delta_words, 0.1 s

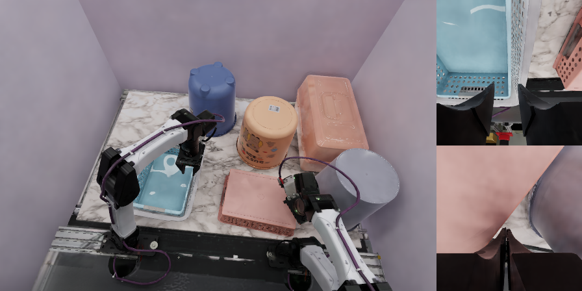R 325 872 251, 11 95 28, 88 -23 41, 0. L -92 785 393, -4 100 1, 98 4 -17, 35. Camera 939, 2 84 54, 100 -2 0

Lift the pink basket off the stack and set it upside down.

R right 5 up 46 away 5 tipaway 2 tipleft 1 open 1 L close 1
